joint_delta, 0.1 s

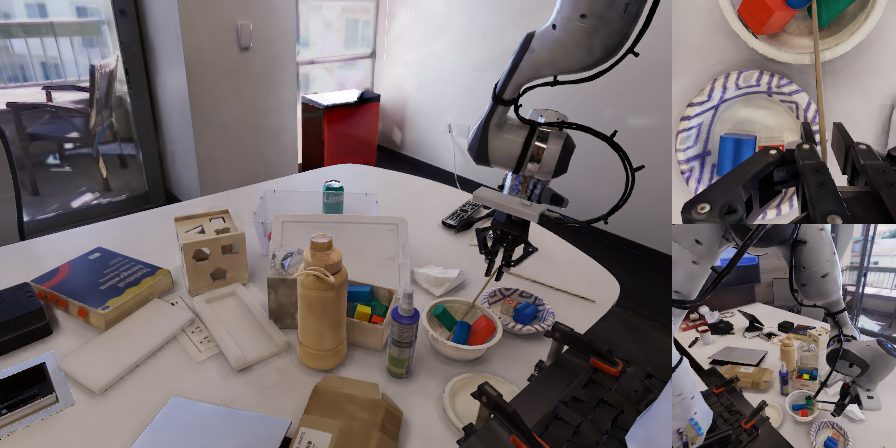R joints -27 40 -10 -119 31 141 21, 414 -280 101, -4 32 -95, 100 8 -2, 20. Camera 34 517 650, 66 -59 -48, -65 -76 3

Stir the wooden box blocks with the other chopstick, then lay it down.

R491499508496507513487499
